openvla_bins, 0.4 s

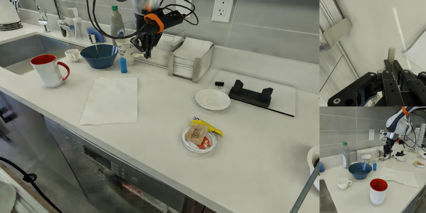R -49 -206 713, -3 62 78, -78 47 -40, 10. Camera 399, 0 -78 -63

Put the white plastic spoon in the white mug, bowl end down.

92 121 116 108 137 120 0
